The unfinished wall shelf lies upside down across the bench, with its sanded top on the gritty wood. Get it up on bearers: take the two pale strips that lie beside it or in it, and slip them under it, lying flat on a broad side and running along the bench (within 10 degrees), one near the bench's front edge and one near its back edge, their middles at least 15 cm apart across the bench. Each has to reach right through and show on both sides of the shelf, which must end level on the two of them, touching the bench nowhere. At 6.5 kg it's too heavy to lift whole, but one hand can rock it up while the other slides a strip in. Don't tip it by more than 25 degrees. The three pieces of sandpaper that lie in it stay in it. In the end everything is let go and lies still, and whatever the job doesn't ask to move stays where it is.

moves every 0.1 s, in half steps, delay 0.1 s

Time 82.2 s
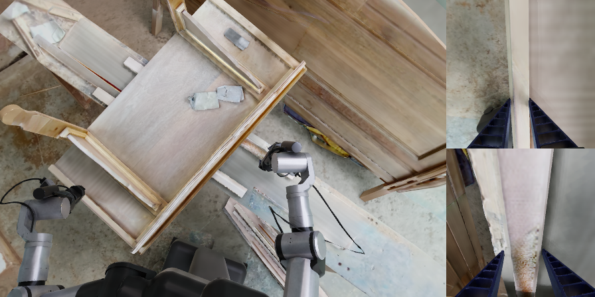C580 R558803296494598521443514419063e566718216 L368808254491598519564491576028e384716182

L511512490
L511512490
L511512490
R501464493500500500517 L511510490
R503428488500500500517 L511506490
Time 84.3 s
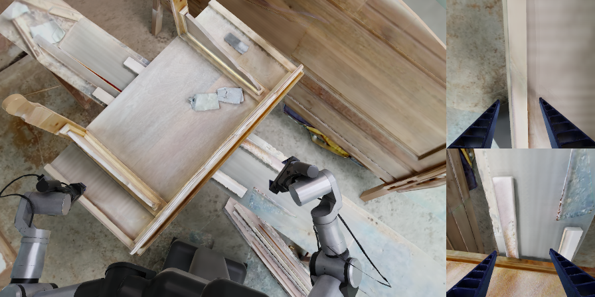C580 R563773275493598521442514419079e592721199 L369800253487598513564499577061e381710184

L501454493497500499519
L499420503501500502510
Re513484498 L499402503
Re515480499 L497420504
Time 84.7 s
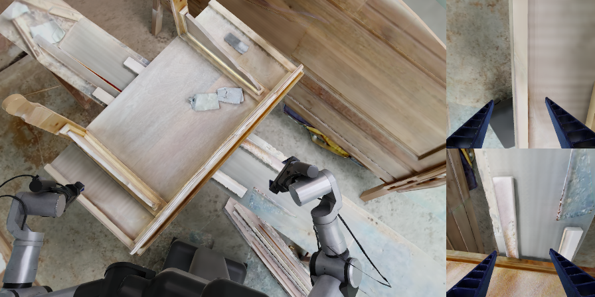C580 R563773275493597521442514419079e592720199 L369784252487598512564499577079e380705182

L497444504
L500474500
L499490503
hold
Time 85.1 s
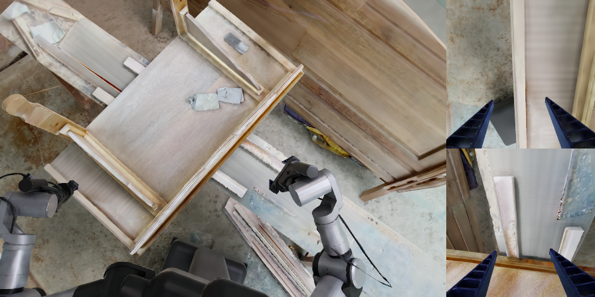C580 R563773275494598521443514419079e593719199 L369779252487598512564499577079e379702182

hold
hold
hold
hold
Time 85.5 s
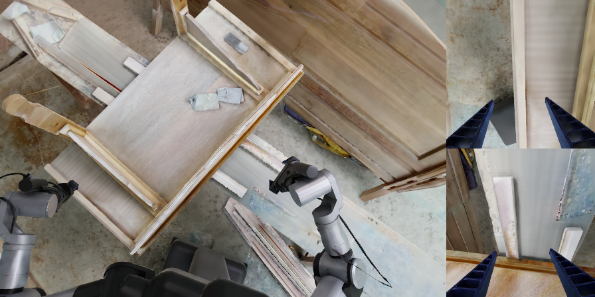C580 R563773275493598521443514419079e594719199 L369779252487598512564499577079e379702182

hold
hold
hold
hold
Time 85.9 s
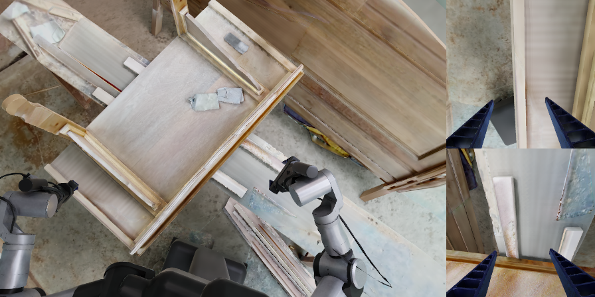C580 R563773275493598521443514419079e594719199 L369779252486598512564500577079e379702182

hold
hold
hold
hold
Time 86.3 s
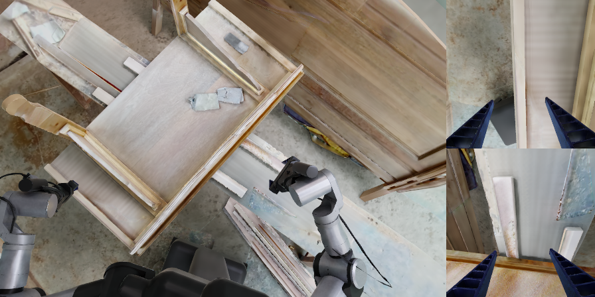C580 R563773275493598521443514419079e594719199 L369779252486598512564500577079e379702182

hold
hold
hold
hold
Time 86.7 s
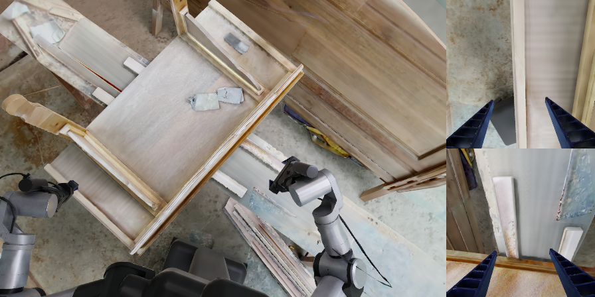C580 R563773275493598521443514419079e594719199 L369779252486598512564500577079e379702182

done
